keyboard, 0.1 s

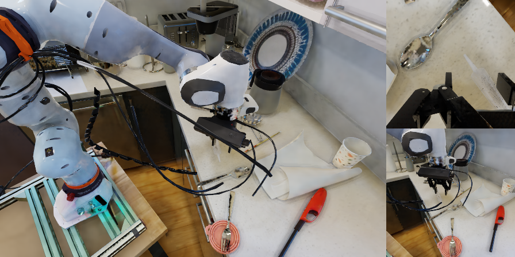R 104 563 470, 2 100 3, -86 0 51, 59. Camera 658, 0 71 71, 100 0 0

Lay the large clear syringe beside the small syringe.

> a1 r1 w6 q4
